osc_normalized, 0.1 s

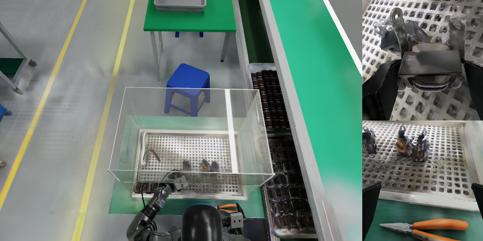R 158 -139 128, 94 15 -32, 15 -99 -2, 82. L 307 69 53, 61 -55 -58, -80 -42 -44, 55. Camera 5 59 1163, 50 2 -87, 3 -100 -1

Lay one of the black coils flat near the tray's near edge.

[0.000, 0.000, 0.000, 0.000, 0.000, 0.000, -1.00, -0.016, -0.013, 0.001, 0.089, 0.009, -0.077, 0.16]
